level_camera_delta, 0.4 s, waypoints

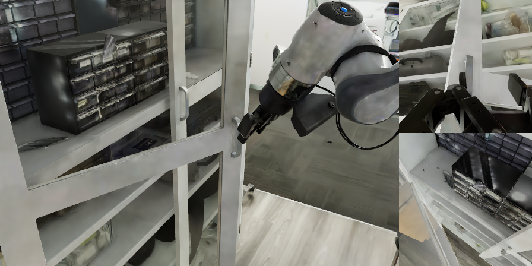R 118 390 760, -33 85 40, -71 6 -70, 56. Camera 412, 0 45 89, 100 0 0

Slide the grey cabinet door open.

R481526552501511510501
